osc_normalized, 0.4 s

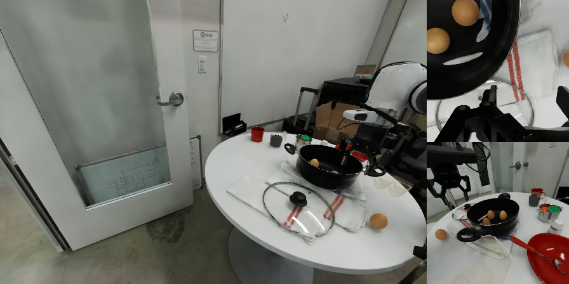R 444 15 157, -4 14 -99, -98 16 6, 66. Camera 338 711 516, 72 -52 -46, -58 -81 1

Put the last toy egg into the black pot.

[-0.333, 0.110, 0.001, -0.069, -0.010, 0.102, -0.57]
